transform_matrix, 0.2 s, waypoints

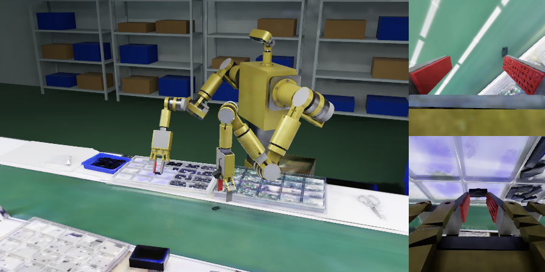R 583 0 66, 28 39 -88, -82 57 -1, 31. L 408 429 113, 0 -1 -100, -1 -100 1, 83. Camera 958 1672 870, -33 -88 -34, -94 35 0
right matrix: -0.494 -0.824 0.278 0.583 -0.725 0.566 0.393 0.000 -0.481 -0.008 -0.877 0.066; gripper: 0.031
left matrix: 1.000 -0.007 -0.001 0.408 -0.007 -1.000 -0.009 0.429 -0.001 0.009 -1.000 0.113; gripper: 0.083

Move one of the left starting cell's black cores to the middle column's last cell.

right matrix: -0.518 -0.804 0.292 0.586 -0.702 0.594 0.392 0.003 -0.489 -0.003 -0.873 0.068; gripper: 0.028
left matrix: 1.000 -0.008 -0.001 0.408 -0.008 -1.000 -0.008 0.429 -0.001 0.008 -1.000 0.113
